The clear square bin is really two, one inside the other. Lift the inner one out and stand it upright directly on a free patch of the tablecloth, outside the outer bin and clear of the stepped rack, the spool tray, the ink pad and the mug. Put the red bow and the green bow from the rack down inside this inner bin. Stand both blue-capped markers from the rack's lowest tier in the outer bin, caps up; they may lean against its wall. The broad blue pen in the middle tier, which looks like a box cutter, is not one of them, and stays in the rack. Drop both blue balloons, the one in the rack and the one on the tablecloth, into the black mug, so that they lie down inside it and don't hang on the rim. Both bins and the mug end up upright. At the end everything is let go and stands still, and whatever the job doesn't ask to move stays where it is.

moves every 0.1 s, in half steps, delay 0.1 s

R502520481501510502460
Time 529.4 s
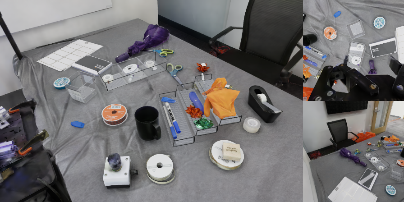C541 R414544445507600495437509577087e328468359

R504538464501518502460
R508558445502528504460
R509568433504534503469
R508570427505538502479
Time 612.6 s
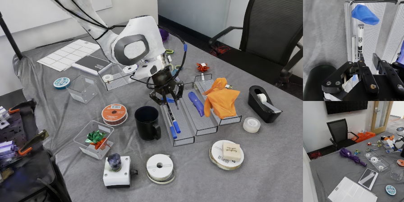C541 R515641395530592475595474518027e405512396

hold
hold
hold
hold
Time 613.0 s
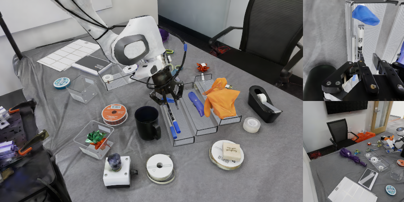C541 R516641395530592475595474518027e405512397

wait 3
R495500498
R489500496
R489500496
R490500498
R488506495
R489510492
R492516488
R494518488
R495518487
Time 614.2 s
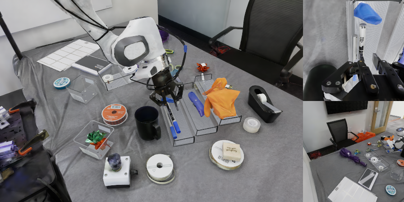C541 R515643394530592474595474519027e405513397

R498518487
R501514484
R502512481
R504512478
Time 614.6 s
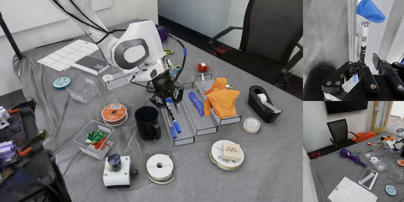C541 R515644392530592473595474519027e406514397

R506514477
R504512482
R507512483
R508512485
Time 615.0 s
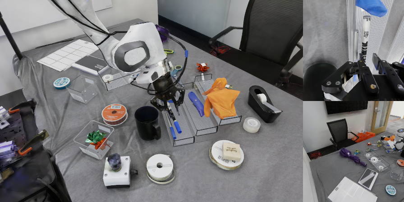C541 R516645390530591473595474518027e407514396

R507512487
R504510491
R503508496
R500508500
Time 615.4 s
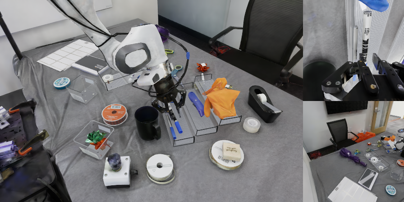C541 R517645388530591473595474519027e407515395

R500506500
R500506500
R500506500
R498506501
R498504501
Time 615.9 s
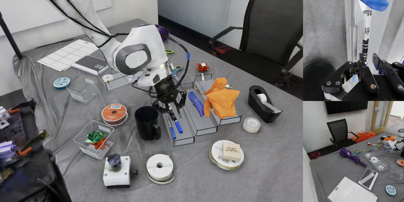C541 R518646388530592474595474518027e408515395

R496504502
R496502502
R496502502
hold
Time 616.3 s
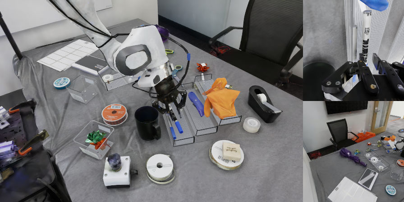C541 R518646388530592475595474518027e408515394

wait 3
R497502499498500501472
R497502499498500501472
R497500499498502501476
R501494497500502500486
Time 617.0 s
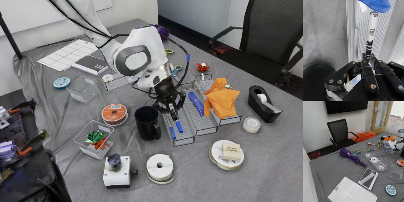C541 R517647388530592475595474518013e408515394

R501494497500502500487
R501494497500502500487
R501494497500502500487
R501494497
R501494497
R502494499
R501494497
R502494499
R502494499
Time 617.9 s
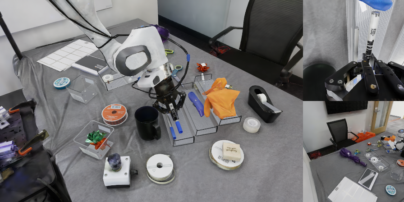C541 R517647388530592474595474518013e408515394

R500496500
hold
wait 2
R496474502
R494452501
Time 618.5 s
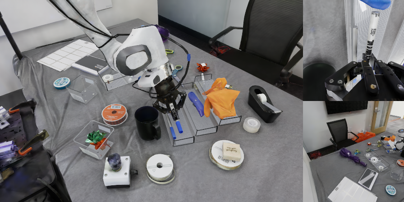C541 R517646388530592474595474517013e407514394

R476422514499500503490
R457400526497498508490
R434422547497498513490
R417452562497496517490
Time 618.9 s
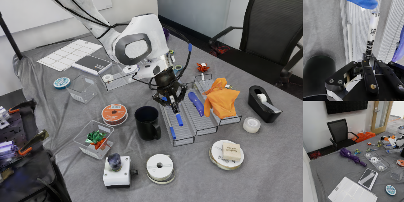C541 R516634391528592473596476516013e404509395

R412482565496496518490
R412504565497496520490
R414512566497498520490
R421512565497500517490
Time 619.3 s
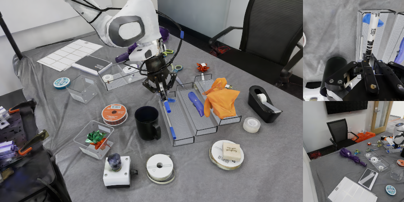C541 R504632402519594471597486518013e398503398

R423510566497500517490
R423508566497500517490
R425508565499500516490
R443528551500500513490
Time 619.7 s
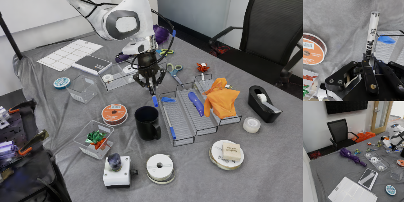C541 R493634412510595469598495518013e396502401

R460544536500500509490
R476554519
R487558509
R494550505499500503490
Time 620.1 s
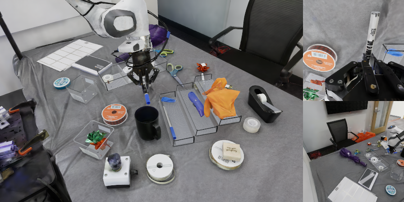C541 R487638416506595469598500518013e395503403

R501546506
R509540509
R513538509
R516538510
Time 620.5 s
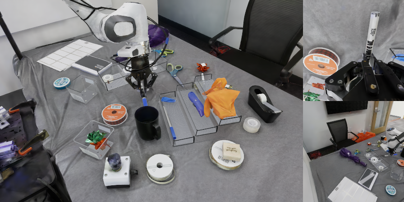C541 R485642416504595468598502518013e396505404

R516534510
R516536510504500496490
R516536510504500496490
R516538510504500494490
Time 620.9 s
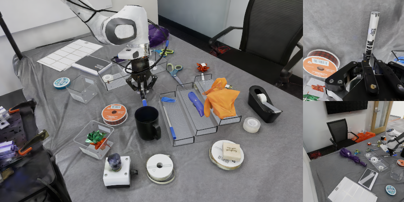C541 R485644416503595468598503518013e397507405

R518534509504498494490
R519528511504498496490
R519524511504498496516
R519520511504498496516
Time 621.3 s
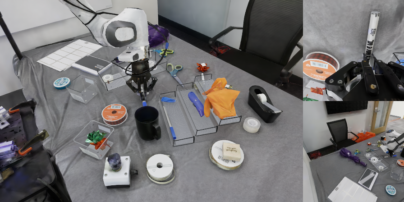C541 R485646416504595468598502518013e397508405

R516520510504498496516
R515520508504498496507
R513520507
R509516504
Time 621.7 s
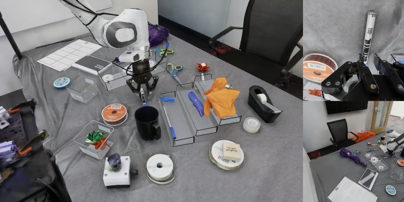C541 R486647417505595469598500518029e398509406

R505508502
hold
hold
R500496500
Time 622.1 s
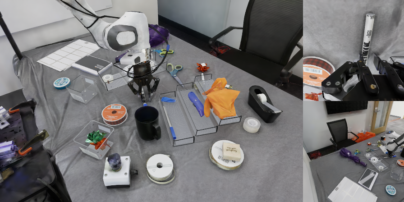C541 R487649417506595470598500519028e399510406

R498496501
R497496499
R497498499
R497498499
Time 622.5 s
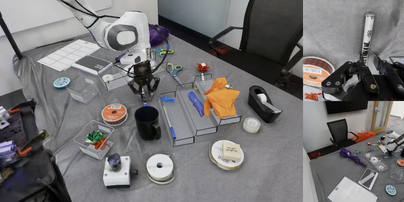C541 R488649417506595470598500518028e399510406

R497498499
R497498499
R497498499
R497498499
R497498499
R497498499
R497498499
R497498499
R497498499
R497498499
R497498499
R497498499
R497498499
R497498499
R497498499
R497498499
R497498499
R497498499
R496498497
R496498497
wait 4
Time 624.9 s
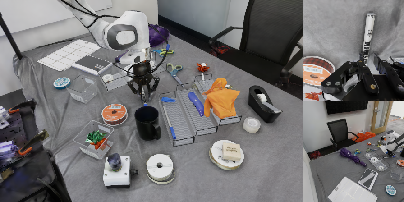C541 R487648417506595470598500518028e399510405

hold
R501500497505500502500
R501500493513500503500
R500498487527500504500
R503496479538500505500
R506496472546500506500
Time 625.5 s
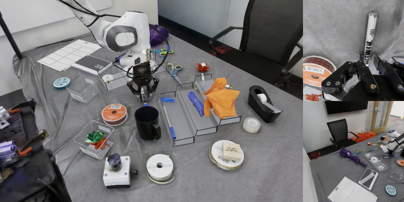C541 R486649417502598479598502518028e400508400

R508494467549502504500
R509494469549502504500
R507496474547502503500
R505500484534500501500
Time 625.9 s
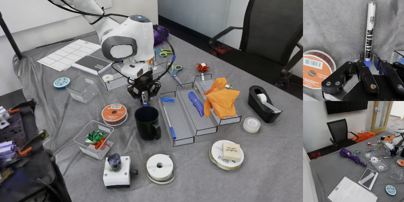C541 R487648412497600504598503518028e404504387

R507502487529500499500
R506506490529502499500
R506508490529502499500
R510508484527504500500
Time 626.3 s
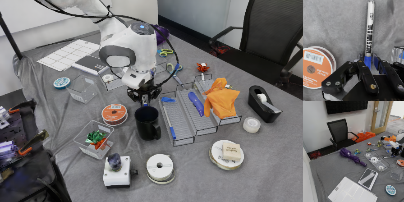C541 R486647411494598520598502520028e407503376

R512510478525504501500
R512512483518504500500
R510516488509504500500
R506520495504504500471
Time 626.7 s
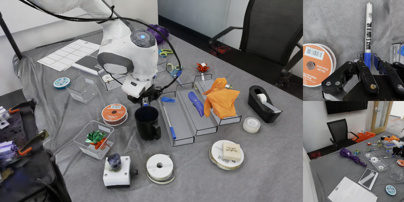C541 R487646408494595530598500519028e408503369

R505520502503504501471
R507520501500504500475
R509520495500504500485
R510520493500504500494
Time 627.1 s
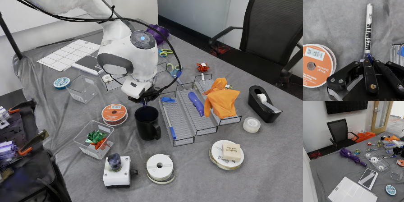C541 R487646409494595531598500520000e408503368

R510520493
R507520492
R507520492
R507520492
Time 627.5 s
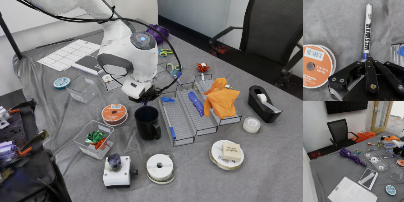C541 R487646409494595531598500519000e408503368

R507520492
R507520492
R507520492
R507520492
R507520492
R507520492
R507520492
R507520492
R507520492
R507520492
R507520492
R507516492
R507514492
R507514492498502501529
R507514492498502501529
R505514493498502501525
R504514494498502501516
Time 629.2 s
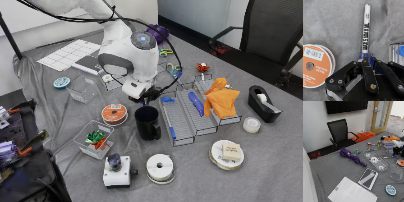C541 R487646409494595531598500519021e408504368

R505512493498502501508
R509506495
R512498496
R508494498
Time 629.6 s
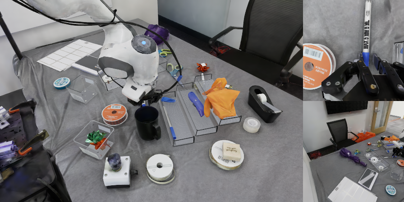C541 R487648408494595531598501518029e409505368

R504494500
hold
hold
hold
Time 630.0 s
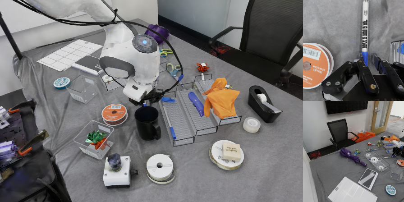C541 R488648408494595531598500518029e409505368

hold
hold
hold
hold
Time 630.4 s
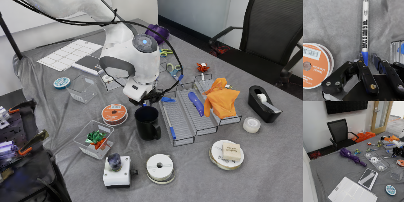C541 R488648408494595531598500518029e409505368

hold
hold
hold
hold
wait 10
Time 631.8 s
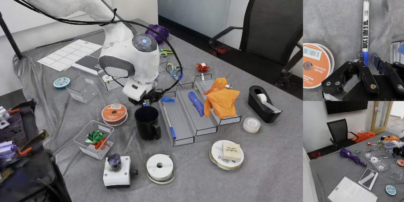C541 R487648408494595530598501518029e409505368

hold
hold
R497504499
R492508497
R490508498
R493506499
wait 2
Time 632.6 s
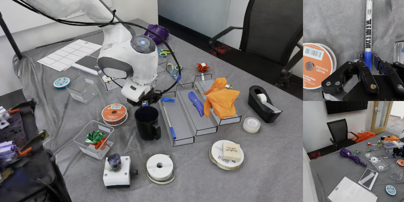C541 R486649408494595530598501518029e409505368

hold
R503498501501500497471
R501500502502500499471
R501500502502498499475
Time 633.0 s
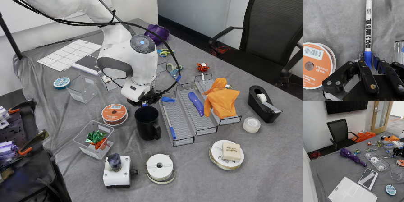C541 R486649407494595530598500517016e409505368

R499500503502498499484
R499500503502498499485
R499500503502500499485
hold
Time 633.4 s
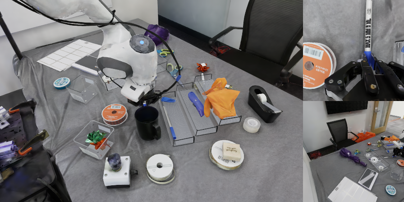C541 R486649407495595530598500518015e409505368

hold
hold
hold
hold
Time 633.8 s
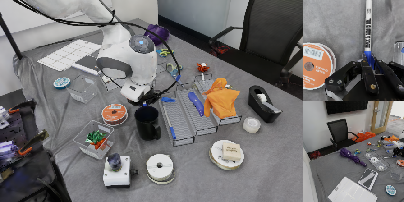C541 R486649408495595530598500518015e408504368

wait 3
R502472499
R502444499
R494400501490500498490
R481366503479500499490
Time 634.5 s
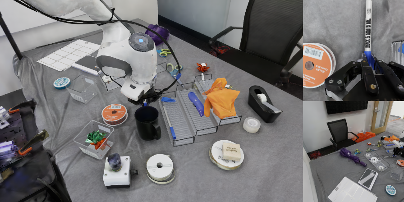C541 R488644408497595530598498518015e405501369

R467350506463500498490
R455346505450500498490
R444356508442502496490
R438366507441504494490
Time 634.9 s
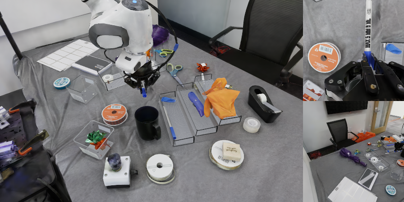C541 R485623410499599512598499520015e394489375

R430384504441506494490
R427398501440506492490
R422416501442506491490
R422430506445506490490
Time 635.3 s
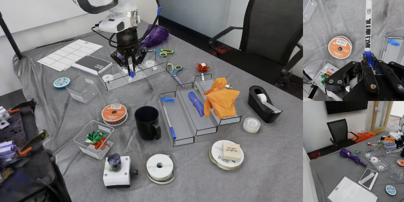C541 R474607413502599484598501520015e381480382

R437448503455504491490
R437458505457504490490
R436462506457504490490
R440464506459504489490
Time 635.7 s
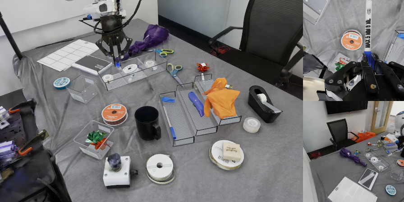C541 R462601416504593463598503519015e373477385

R434464516458504488490
R431462519458502488490
R434464520460502487490
R433462523460500487490
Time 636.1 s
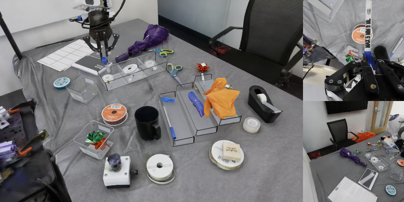C541 R449598419506584446598504518015e370477389

R434462525459500485490
R440464524459500485490
R440464528459500485490
R442468532457502486490
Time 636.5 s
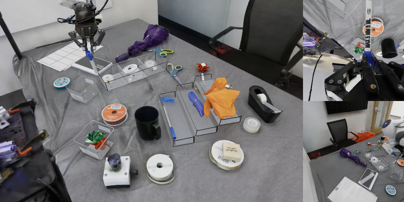C541 R435594422509573432598505518015e366477393

R450472534459502485490
R453476540459500485490
R460482540461500486490
R466486540466500486490
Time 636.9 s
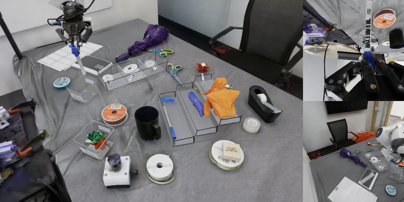C541 R423591425511558420598505517015e365479399

R476488537470500486490
R491488531478500487490
R503498528483500488490
R508504525486500489490
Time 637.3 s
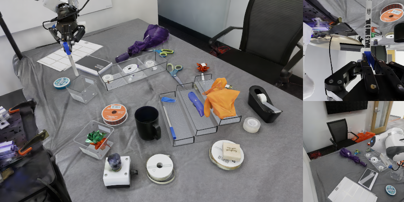C541 R417591427512549414598505517015e365483405

R512508523488500490490e498532546
R512510523488500490490e495530547
R509510522488500490490
R504512525491502491490
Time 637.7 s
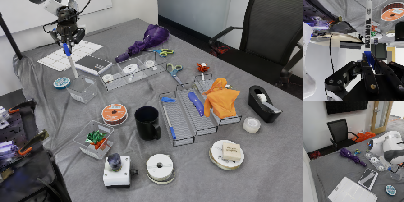C541 R416593427514546412598504517015e365485408

R503512523492502493490
R505508522494504492490
R508502521494504492490
R510496520495504491490e494518528
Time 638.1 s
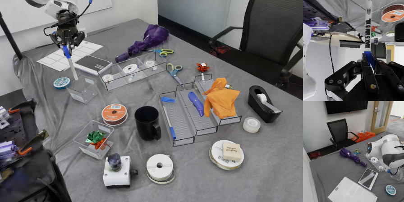C541 R415595428514544411598504518015e364486411

R510494520496502493490e492516524
R510492520496502493490
R510494520496502493490
R509496518497502495490
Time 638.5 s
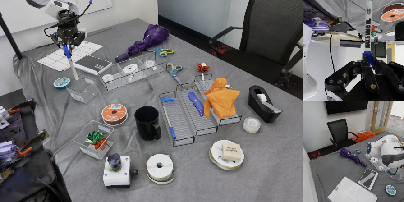C541 R416595429514543411598503517015e364487412

R506498512
R504500507
hold
hold
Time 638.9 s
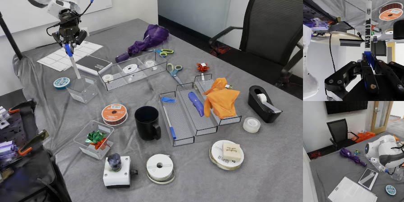C541 R417595431514542410599501516015e364489414

hold
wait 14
R498500496
hold
hold
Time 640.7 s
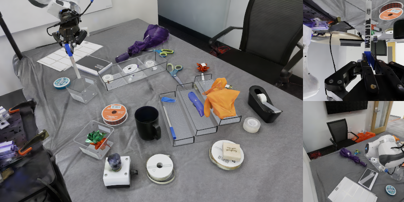C541 R417594431514542410599501516015e364489414

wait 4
R506520486
R512538471
R519560454
R527576442
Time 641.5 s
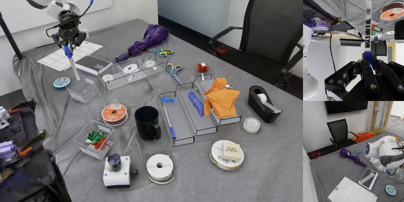C541 R416597428514542410599502516015e364489413

R531578442
R530576453e507524523
R527570469e502528530
R522562482
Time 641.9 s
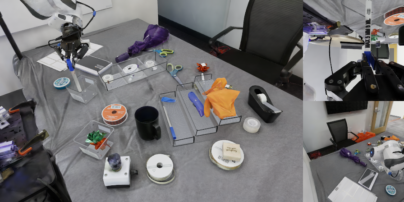C541 R419607419512543410599502515015e366490414

R515550490
R514540493
R515528495
R517524494e488518524
